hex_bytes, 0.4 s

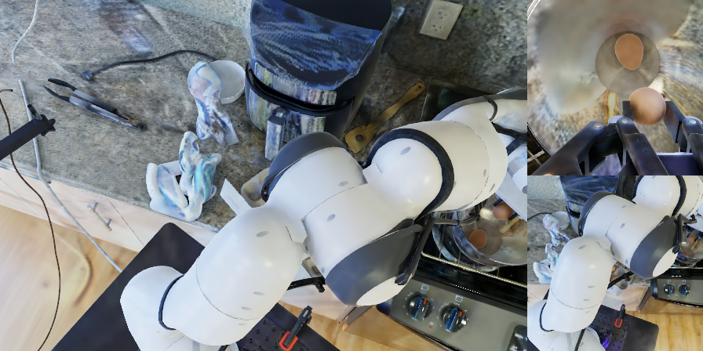R 510 919 364, -1 100 -1, -61 0 79, 35. Camera 1040, 0 90 43, 100 0 0

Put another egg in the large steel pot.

8047F99998008008009C7
